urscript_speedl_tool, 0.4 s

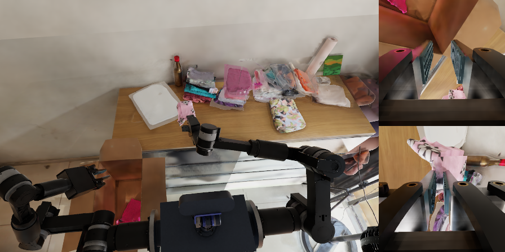R -17 879 601, -17 58 79, -13 -81 57, 9. L -374 835 292, 17 87 46, -55 -31 78, 23. Camera 1345, -2 84 54, 100 2 0

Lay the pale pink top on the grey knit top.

speedl(in_tool([-0.094, 0.192, 0.040, -0.04, -0.10, 0.07]), a=5) # right
rq_move(255) # right
speedl(in_tool([0.000, 0.000, 0.000, 0.00, 0.00, 0.00]), a=5) # left
rq_move(178) # left
